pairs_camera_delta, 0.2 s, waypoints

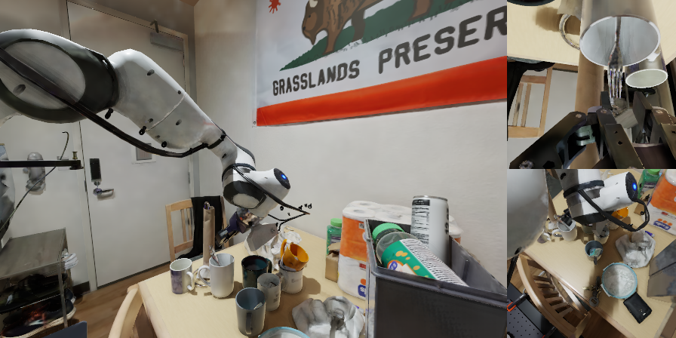R -110 253 720, -55 67 50, -59 11 -80, 28. Camera 534, 0 -99 -12

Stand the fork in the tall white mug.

position x=+3 y=-18 z=-34 rotation rx=-1.2 ry=-0.3 rz=-0.8 grip=-1
